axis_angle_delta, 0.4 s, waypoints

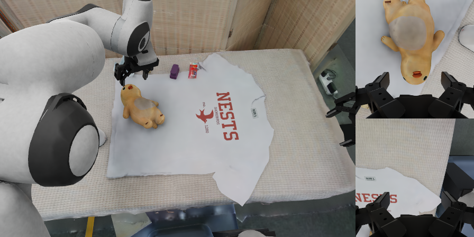R 311 -502 253, -1 28 -96, -100 -3 0, 85. L 627 107 154, -10 21 -97, -43 87 24, 85. Camera 94 -10 844, 45 -5 -89, -10 -99 0

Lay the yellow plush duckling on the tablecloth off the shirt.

right position: -0.1 0.3 0.2; rotation: 0.38 -0.91 0.13 0.6
left position: -1.3 2.0 -8.8; rotation: 0.68 0.48 -0.55 1.6
